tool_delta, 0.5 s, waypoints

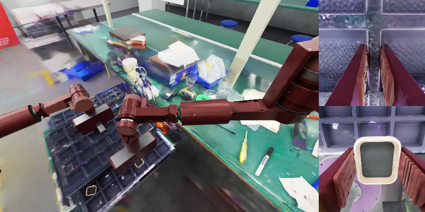R -97 571 180, -5 100 5, 77 1 64, 37. L -310 617 350, -1 100 -1, -76 -1 -65, 10. Base. Camera 544, -1 76 65, 100 1 0

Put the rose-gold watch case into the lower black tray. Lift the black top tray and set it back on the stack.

R499498587500499500463 L500500500500500500490
